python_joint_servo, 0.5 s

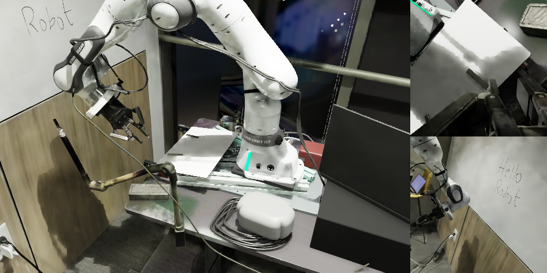R joints 37 39 -27 -106 21 83 44, 368 131 127, -82 2 -57, 42 69 -59, 25. Camera -249 947 790, 36 -76 -55, -90 -43 0
arm.servo_j([0.641, 0.682, -0.479, -1.846, 0.372, 1.454, 0.768])
arm.gripper.move(0.025)

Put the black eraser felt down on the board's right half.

arm.servo_j([0.829, 0.268, -0.287, -2.304, 0.213, 2.053, 0.233])
arm.gripper.move(0.024)
